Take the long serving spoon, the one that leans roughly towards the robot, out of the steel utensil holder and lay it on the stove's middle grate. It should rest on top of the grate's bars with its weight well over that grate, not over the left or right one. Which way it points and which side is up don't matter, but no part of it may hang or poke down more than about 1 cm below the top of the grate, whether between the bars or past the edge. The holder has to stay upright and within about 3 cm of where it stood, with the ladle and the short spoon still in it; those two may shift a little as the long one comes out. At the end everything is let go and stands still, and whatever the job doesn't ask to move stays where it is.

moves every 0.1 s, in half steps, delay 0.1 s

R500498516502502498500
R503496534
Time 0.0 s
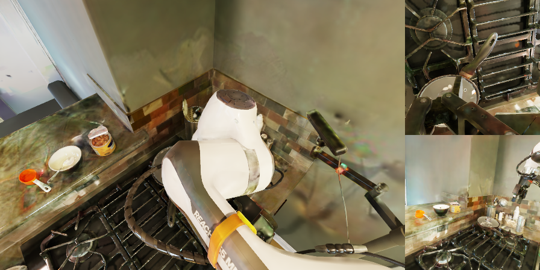C550 R491643316472596499420476444088e553573205

R506490574505504493500
R509486608507506489500
R511482650510508484500
R513482680511508480500
R513484698511508478500
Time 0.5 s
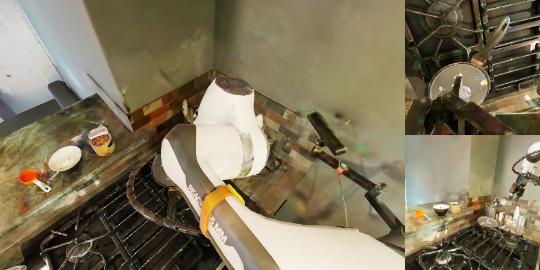C550 R493641329474597504418480447088e547571212

R513486708511508476500
R511488710511508476500
R509488711513508478500
R507490709511508480500
R505490707512510482500
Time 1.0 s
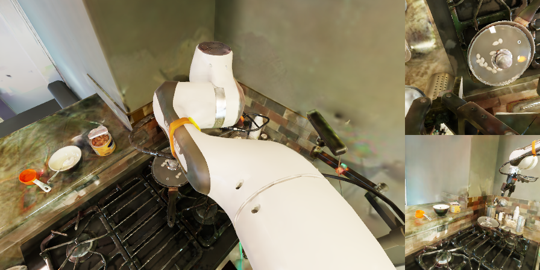C550 R496639363487598513412495452088e530572237

R505492699510508484500
R508494689508508485500
R507496665506506487500
R504496645504504487500
R499494609503502492500
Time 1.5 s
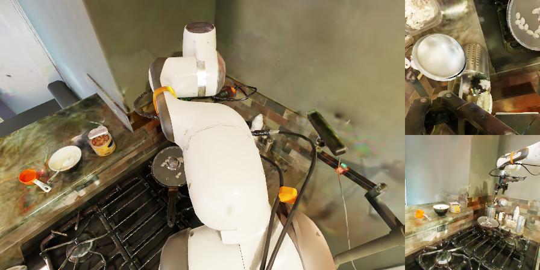C550 R498640396498598520409507458088e515584263

R497492583503500494500
R495490551
R494488529
R493486511
R492486503
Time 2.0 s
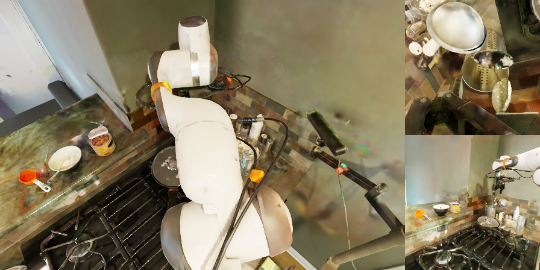C550 R499641409503598522409512459088e512595276

R494488501
R494492501
R496494503
R499498504
hold
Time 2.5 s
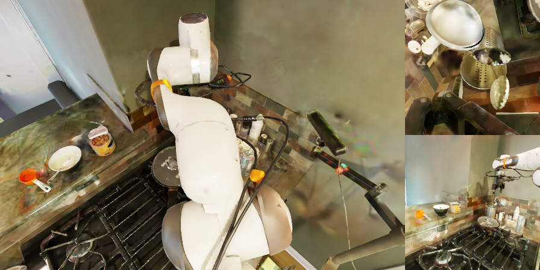C550 R498639409502598522409511459088e512596277

R498502502
hold
hold
hold
hold
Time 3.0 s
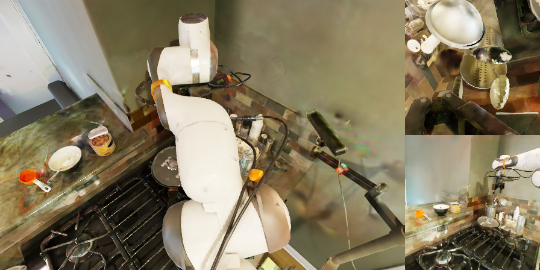C550 R498639409502598521410511459088e512597278

hold
R502516502498500500500
R503530506496500499500
R506560511492500497500
R506584517489498495500
R505588520491498495500
R504584518491498495500
R502564512495498495500
